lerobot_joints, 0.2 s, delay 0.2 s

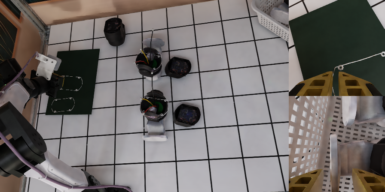R joints -10 134 121 -60 -21 -65, 527 -339 86, 33 31 -89, 83 -55 11, 33. L joints 37 104 65 -22 28 52, 383 492 67, 61 -12 -78, -34 -93 -12, 4. Camera -10 -20 877, 36 22 -91, 8 -98 -20
{"right_j1.pos": -9.6, "right_j2.pos": 134.0, "right_j3.pos": 121.3, "right_j4.pos": -59.9, "right_j5.pos": -21.2, "right_j6.pos": -64.8, "right_grip.pos": 35, "left_j1.pos": 37.1, "left_j2.pos": 104.4, "left_j3.pos": 65.1, "left_j4.pos": -22.2, "left_j5.pos": 27.8, "left_j6.pos": 51.7, "left_grip.pos": 4}

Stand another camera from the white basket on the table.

{"right_j1.pos": -9.6, "right_j2.pos": 134.0, "right_j3.pos": 121.3, "right_j4.pos": -59.9, "right_j5.pos": -21.2, "right_j6.pos": -64.8, "right_grip.pos": 34, "left_j1.pos": 37.1, "left_j2.pos": 104.8, "left_j3.pos": 66.2, "left_j4.pos": -23.1, "left_j5.pos": 28.8, "left_j6.pos": 51.8, "left_grip.pos": 0}
